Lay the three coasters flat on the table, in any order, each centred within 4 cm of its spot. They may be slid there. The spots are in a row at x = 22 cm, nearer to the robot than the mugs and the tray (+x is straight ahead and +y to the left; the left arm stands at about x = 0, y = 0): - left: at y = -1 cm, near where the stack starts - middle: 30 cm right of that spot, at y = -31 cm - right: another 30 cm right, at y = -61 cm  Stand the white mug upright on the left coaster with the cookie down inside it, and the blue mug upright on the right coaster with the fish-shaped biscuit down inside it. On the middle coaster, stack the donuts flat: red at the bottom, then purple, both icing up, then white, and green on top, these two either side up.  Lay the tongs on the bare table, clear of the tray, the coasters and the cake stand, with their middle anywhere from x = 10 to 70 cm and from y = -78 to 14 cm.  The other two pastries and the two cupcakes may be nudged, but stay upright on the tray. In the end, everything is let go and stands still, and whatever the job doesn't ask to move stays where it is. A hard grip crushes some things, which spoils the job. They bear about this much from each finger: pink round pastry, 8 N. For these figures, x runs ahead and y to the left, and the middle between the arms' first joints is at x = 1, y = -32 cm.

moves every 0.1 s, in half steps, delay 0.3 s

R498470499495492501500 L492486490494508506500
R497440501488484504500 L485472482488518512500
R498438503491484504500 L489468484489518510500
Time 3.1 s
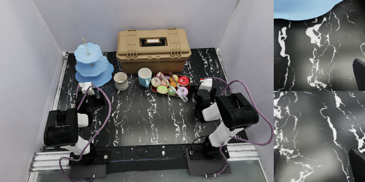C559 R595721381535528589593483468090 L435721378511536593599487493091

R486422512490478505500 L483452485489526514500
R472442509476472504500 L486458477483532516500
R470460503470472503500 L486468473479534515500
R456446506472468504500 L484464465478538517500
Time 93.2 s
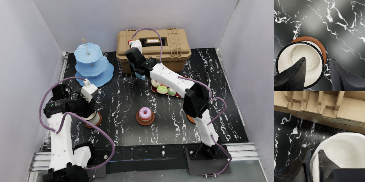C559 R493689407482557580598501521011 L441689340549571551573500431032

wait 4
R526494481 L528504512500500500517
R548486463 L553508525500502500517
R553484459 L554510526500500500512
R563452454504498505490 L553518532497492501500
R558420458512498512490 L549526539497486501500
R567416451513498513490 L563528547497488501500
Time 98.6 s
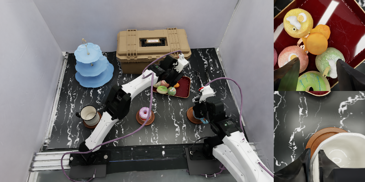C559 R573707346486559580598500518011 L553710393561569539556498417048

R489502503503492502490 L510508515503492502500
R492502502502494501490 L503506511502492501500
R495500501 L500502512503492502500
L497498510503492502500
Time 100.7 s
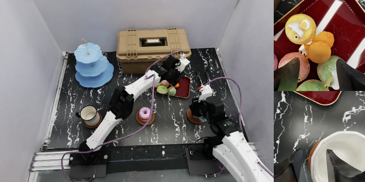C559 R571705348482554582598501522031 L555712395558570542559500419048

R503460490493500500500 L515546509
R499478490489500498500 L514532508
R497492489485500498500 L514514508506502494500
R495496490485500498500 L514506508507502492500
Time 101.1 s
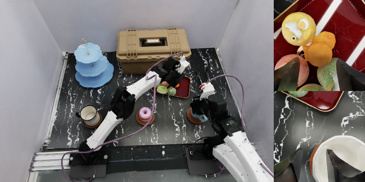C559 R571698349481552583598501522031 L555718395557571541559499419048

R497494493489502498500 L509512505505500496500
R500494493491504499500 L504520500
R500494493491504499500 L503522499
R500490496493506500500 L501528498
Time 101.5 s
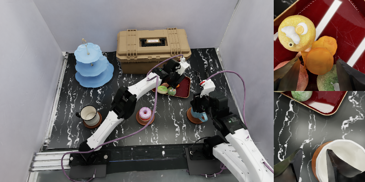C559 R570694349480554582597500523031 L557721397558570542559500419048

R500492496493506500500 L499532497
R501498494492506502500 L498532496
R505504491490506501500 L499526497
R505506491490506501500 L499520497
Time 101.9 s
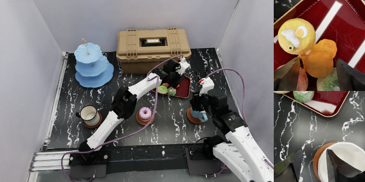C559 R569692350480554582597499524031 L557722397559569542559500419048

R505508491490506501500 L499520497
R505508491493506500500 L499520497
R505508491493504500500 L498520496
R505506491495504501500 L498520496
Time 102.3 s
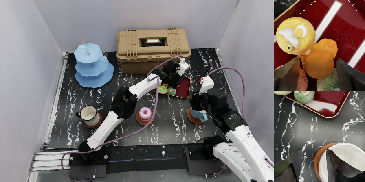C559 R568691350480554582597500524031 L557723397559569542559500419048

R504504493 L499514497
R504502498
L502496501
L502496501
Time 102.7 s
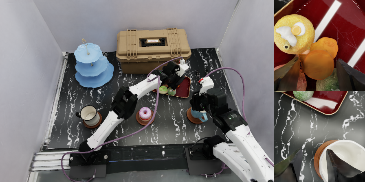C559 R569692349481556580597500522031 L557725396558570542558499419048

hold
hold
hold
L500498500500500500479
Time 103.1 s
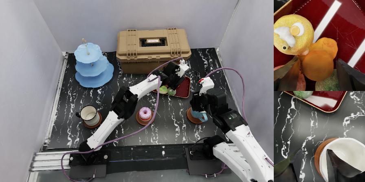C559 R569692349482557580598501522031 L557726396559569542558500419048

L500498500500500500479
L500498500500500500485
L500498500500500500490
L500498500500500500490
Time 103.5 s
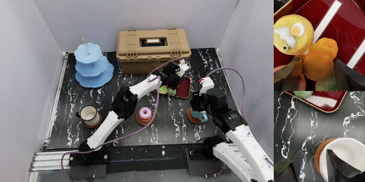C559 R569692349482557580598501522031 L557726396559569542558500419041

L500498500500500500489
L498476499
L498456499
L493426496
L491396492
L487394490
L483394485
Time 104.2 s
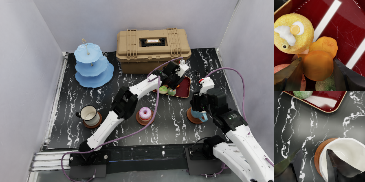C559 R569692349482557580598501522031 L557724396558570542558500419039

L486410489
L489422491
L494430494503502495490
L495434497506502494490
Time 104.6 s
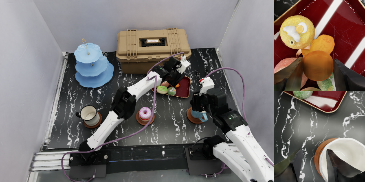C559 R569692349482557580598501522031 L556717396557571541559500419039

L498432499507500492490
L502434501507500492490
L502444501507500492490
L501468503505500496490
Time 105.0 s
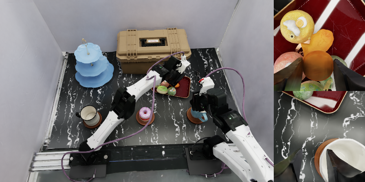C559 R569692349482557580598501522031 L555715395556573540559499419039

hold
L500520500
L500528500
L500528500
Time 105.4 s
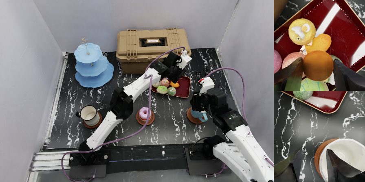C559 R569692349482557580598501522031 L556705395559568543558500419039

L500528500
L499528502
L497526501
L500526500
L500526500
L500522500
L500518500
L500508500
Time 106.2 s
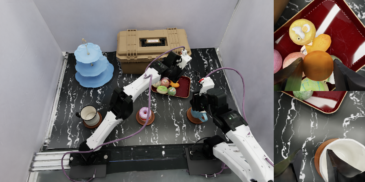C559 R569692349482557580598501522031 L555705395559568543558500419039

hold
hold
hold
L477484491497500501490
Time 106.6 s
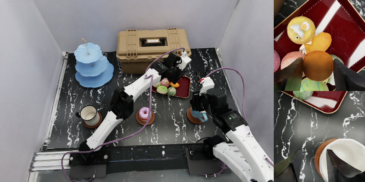C559 R569692349482557580598501522031 L555707395558569542559500419039

L453468481495498504490
L447456475495498504490
L439408477502498497490
L430376481507496492490
L415378479507494492490
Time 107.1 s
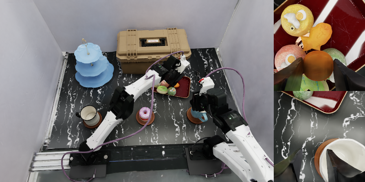C559 R569692349482557580598501522031 L552715392554575538559499419039

L433394490507496492490
L436418487506498494490
L430440481504498498490
L411456465498500503490
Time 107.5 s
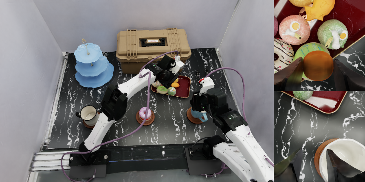C559 R569692349482557580598501522031 L541708387551578537561498420039

L428446475
L432436480505500496490
L428442473502500497490
L415454463500500500490
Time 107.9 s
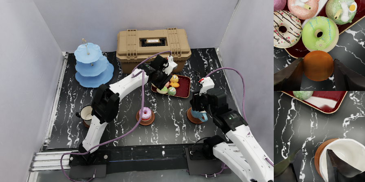C559 R569692349482557580598501522031 L530706383547580536563499422039

L432454473
R496506511500494500510 L429456474501500498490
R494510522502486501510 L428460468499502497490
R491516534503480502508 L414470460497502501490
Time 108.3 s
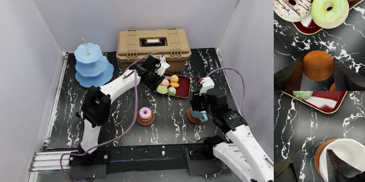C559 R569692349482557580598501522031 L519704379544582536564499423039

R489516530503482502500 L429468467
R481526535503474502500 L429466467498502499490
R476532539503468502500 L427470463497502501490
R478534548505464503500 L415478456493502503490
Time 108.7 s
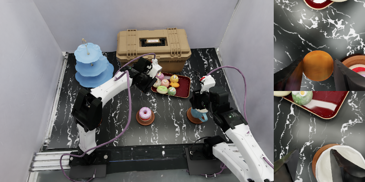C559 R570691352479555581597501524041 L508703375542584536566499425039

R481528540505470503500 L426478460
R475526538507466504500 L426476460495502501490
R471524541509464505500 L424480456493502503490
R474530547509462505500 L412484449492502505490
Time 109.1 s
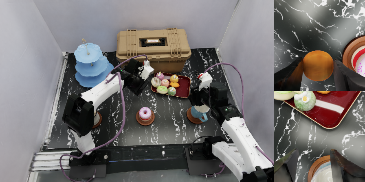C559 R569695359471555578594502534041 L497702371539585535567500426039

R477530538507468504500 L426482456493502503490
R476526537509466505500 L427482454493504503490
R475520538510466506500 L426484453493504503490
R476526544508464507500 L414490446491502504490
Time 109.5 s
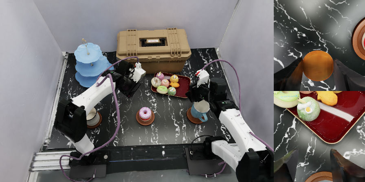C559 R567698366459552575589503546041 L486702367536587534569500428039

R477520535506468506500 L427488451491502504490
R476508539510468506500 L429484450492504502490
R474496547515466507500 L431486449491504504490
R476500556516462508500 L416492442488504504490
